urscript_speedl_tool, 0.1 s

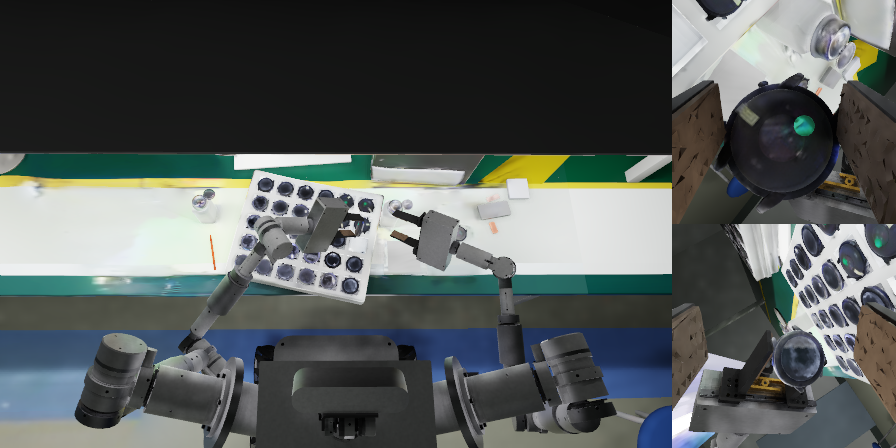R 188 1175 403, -82 31 48, 1 85 -53, 64. L 70 1187 404, 74 64 23, 41 -69 60, 47. Camera 1369, 2 95 32, 100 -2 0

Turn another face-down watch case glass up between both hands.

speedl(in_tool([-0.070, -0.004, 0.100, 0.00, 0.00, 0.00]), a=5) # right
rq_move(47) # right
speedl(in_tool([-0.028, 0.007, -0.016, -0.07, -0.28, -1.32]), a=5) # left
rq_move(139) # left
